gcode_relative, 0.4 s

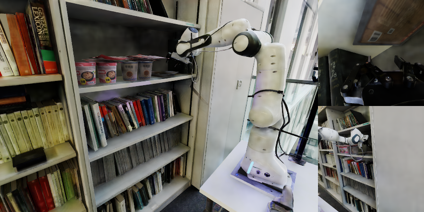R 752 -174 523, 70 -21 -69, 56 75 34, 70. Camera -110 861 601, 66 -69 -31, -72 -69 1

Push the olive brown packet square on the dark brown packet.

G91 G1 X33.3 Y-3.4 Z-32.7 A2.3 B-0.5 C-4.0 S69.7
